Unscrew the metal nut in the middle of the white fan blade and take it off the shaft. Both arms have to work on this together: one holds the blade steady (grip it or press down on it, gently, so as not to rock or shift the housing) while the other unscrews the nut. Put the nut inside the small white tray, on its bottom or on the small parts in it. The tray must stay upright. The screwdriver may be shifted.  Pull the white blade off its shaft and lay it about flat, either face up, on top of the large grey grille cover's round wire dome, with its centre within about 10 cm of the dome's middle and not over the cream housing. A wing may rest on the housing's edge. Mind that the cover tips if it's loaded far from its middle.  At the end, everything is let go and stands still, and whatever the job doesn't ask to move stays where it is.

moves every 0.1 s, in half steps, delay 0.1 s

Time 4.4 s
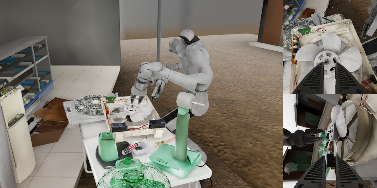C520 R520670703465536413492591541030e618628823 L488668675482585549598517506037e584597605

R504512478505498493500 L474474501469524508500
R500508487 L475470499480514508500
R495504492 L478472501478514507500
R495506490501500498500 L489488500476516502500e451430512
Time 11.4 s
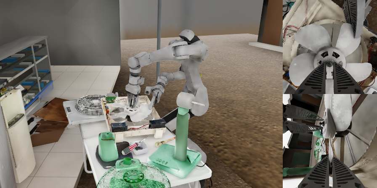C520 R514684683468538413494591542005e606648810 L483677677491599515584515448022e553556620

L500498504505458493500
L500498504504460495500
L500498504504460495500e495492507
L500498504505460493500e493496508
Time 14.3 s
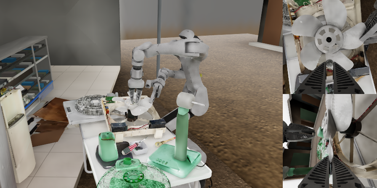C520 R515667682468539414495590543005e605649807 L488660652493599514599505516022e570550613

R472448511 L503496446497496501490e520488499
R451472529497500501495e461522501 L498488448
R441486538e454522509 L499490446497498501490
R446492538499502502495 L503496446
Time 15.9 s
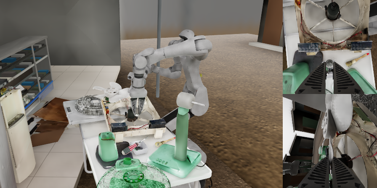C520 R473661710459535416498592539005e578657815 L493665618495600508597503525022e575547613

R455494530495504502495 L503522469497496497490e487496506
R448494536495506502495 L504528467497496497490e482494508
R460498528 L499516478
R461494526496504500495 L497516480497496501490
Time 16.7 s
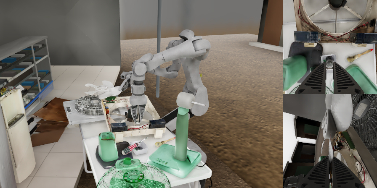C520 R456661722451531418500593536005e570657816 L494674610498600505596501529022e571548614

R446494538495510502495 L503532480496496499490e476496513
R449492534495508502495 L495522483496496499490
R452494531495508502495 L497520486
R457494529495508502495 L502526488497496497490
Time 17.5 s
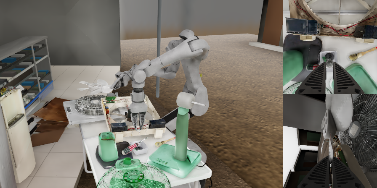C520 R439661733442526423503595530005e565658815 L495684604500600501594499533022e565551615

R480494514 L499508497
R483494513497504501495 L499506497
R481494512 L499504497
R483494513497504501495 L497504497
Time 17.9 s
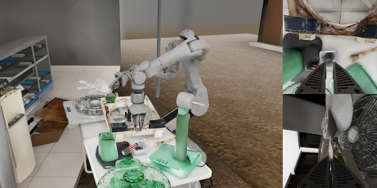C520 R435661736440525424504596528005e564658814 L495685604500600501594499534022e564551615

R489494507 L497502497
R491494507 Le493492508
R488494508 Le493492508
R488494508499502502495 L494494498
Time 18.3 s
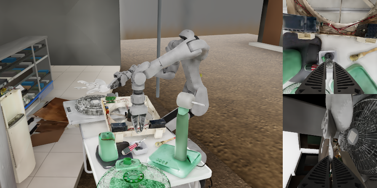C520 R434661737439525425505596528005e564659814 L495686604501600501594499534022e564551615

R492494505 L496498500
R492494505
R489494507
R492494505
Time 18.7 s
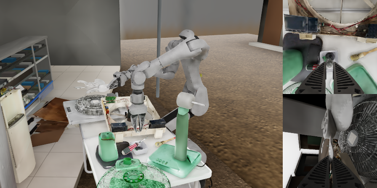C520 R432661738438525425505596528005e563659814 L495686604500600501594499534022e563551616

R497494503
R499492502
R500494500
R500494500
R500494500
R500494500
R501496498
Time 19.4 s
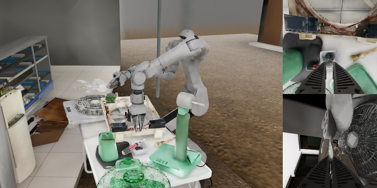C520 R431661738438525425504596528005e562659814 L495686604500600501594499534022e563551616

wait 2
R502510501498502499495 L500514500500502500490
R502524501497502497495 L500528500500504500490
R502546501498500495495 L504544501498510499490
R502558501498500495495 L504554500498512499490
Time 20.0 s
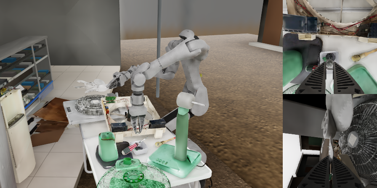C520 R431663738438523425505597525005e563659813 L494690604499600501595500531022e562553616

R504556501 L506556502498510499490
R504552500 L504554500498506499490
R504548500 L504548500
R504546500 L504544500
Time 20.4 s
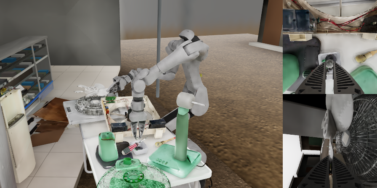C520 R431672739438523425506597524005e564660812 L494700604499600500596501527022e559557616

R504542500 L504540501
R504538500 L504534501
R503528499 L502522501
R503524499 L499518502
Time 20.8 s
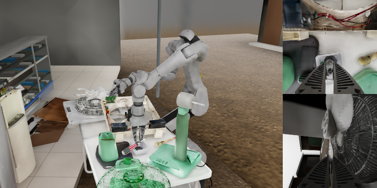C520 R431678739438523425506597525005e564660811 L495706604500600500596500527022e556561616

R503522499 L499518502
R503520499 L502518501e500518496
R503514499 L502510501e502514494
R501514498 L507512498
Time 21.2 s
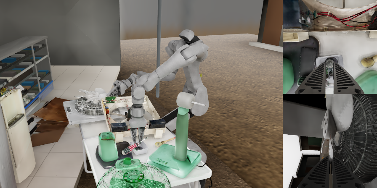C520 R432680739438523425507597524005e565660811 L494708605499600500596501526022e556563615

R501516496 L508514496
R503516497 L503514497
R503514499 L501512496
R503516499 L501510498
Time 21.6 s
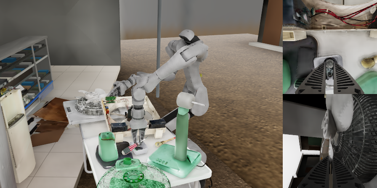C520 R431682739438523425506597524005e565660810 L494710604500600500596500527022e555564615

R503514499 L501506498
R501508498
R501506496
R503506497
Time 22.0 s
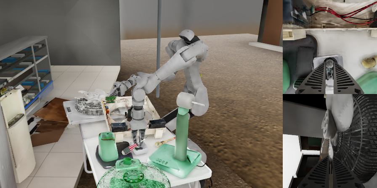C520 R431682739438523425506597525005e565660810 L495711604500600500596500527022e555565615

R503508499
R503508499
R503506499
R500504500
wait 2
R500502500499500497525 L500500500501500498514
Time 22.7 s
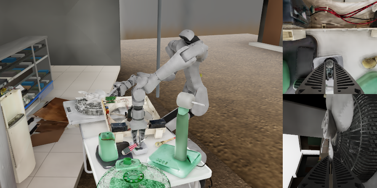C520 R432683739438524425507597525005e565660810 L494711604500600500596500527022e555565615

R500502500499500497525 L500500500501500498513
R501496498498500499520 L501502503500500500510
L503502503
hold
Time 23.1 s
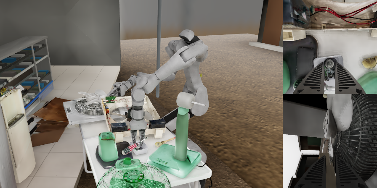C520 R432683739438524425507597525029e564660810 L495711605500600500596500526033e555565615

hold
hold
R509498510 L501486498
R516494521 L501472498
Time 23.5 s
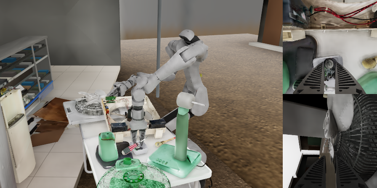C520 R432683739438524425507597524029e566660811 L495710604500600500596500527033e556564615

R530492539 L499448502
R543488550 L497432501
R536494537 L496448499
R537482539 L496436499
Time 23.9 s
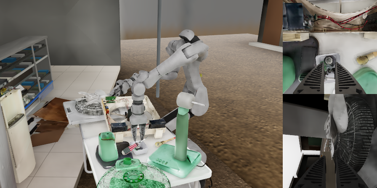C520 R438680746438524425507597524029e571658815 L494700604500600500596500527033e559558615

R543462552 L500416500
R536456537 L494412498e536464494
R520454514 L495426496e531472497
R506462507 L497452501
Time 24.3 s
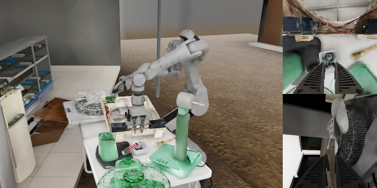C520 R444670752439523425507597524029e576655820 L495685604500600500596500527033e564552615

R501474509 L496466500
R499488508 L500484500
R498498506 L502494501
R496502505
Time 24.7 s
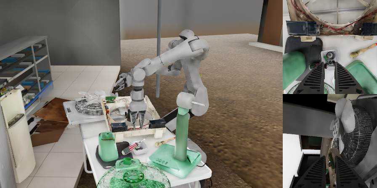C520 R445667753439523424507597524029e576654821 L494681604500600500596501527033e566550615

R495502507
R495502507
R496502505
R496502505
R499502504
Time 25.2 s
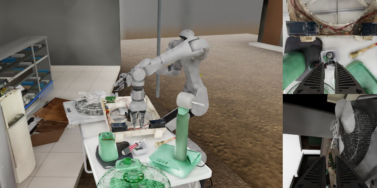C520 R444667753438523425507597524029e576654822 L494681604500600500596500527033e566550615

hold
hold
hold
hold
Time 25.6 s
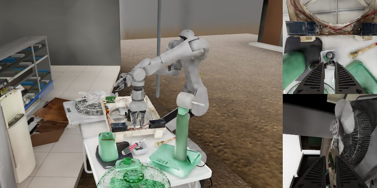C520 R444667753438524425507597524029e576654822 L495681604500600500596500527033e567550615

hold
hold
hold
hold
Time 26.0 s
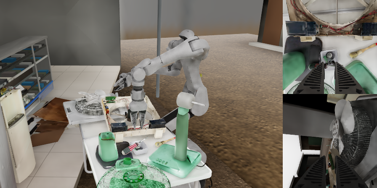C520 R444667753438524425507597524029e576654822 L495681604500600500596500527033e567550615

hold
hold
hold
hold
